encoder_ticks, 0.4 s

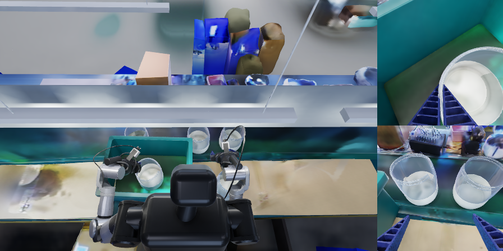R joints -10 -7 -7 -138 -15 86 -94, 441 -223 239, 81 12 -57, 15 -99 1, 103. L joints -4 33 16 -120 54 82 116, 398 277 169, 55 -35 -75, -57 -82 -3, 6. Camera -177 6 1416, 56 -2 -82, -2 -100 2
1930,1968,1965,476,1881,3026,981,103,2001,2426,2234,682,2660,2977,3365,6

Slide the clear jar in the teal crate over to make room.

1930,1968,1965,476,1881,3026,981,103,2042,2441,2285,639,2705,2999,3364,0
